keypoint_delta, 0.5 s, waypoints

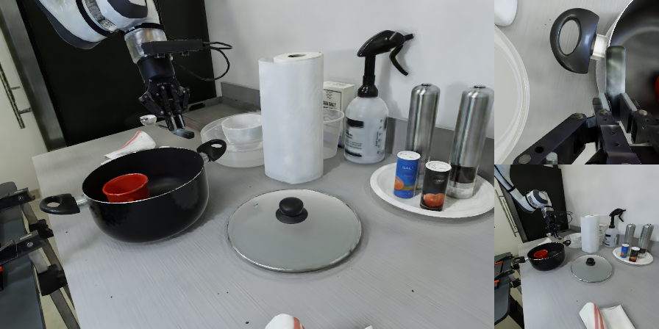R -188 231 718, 23 92 -33, -67 -9 -73, 15. Camera 384, -4 43 90, 100 10 0

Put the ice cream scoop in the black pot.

R501526375495500498521502516
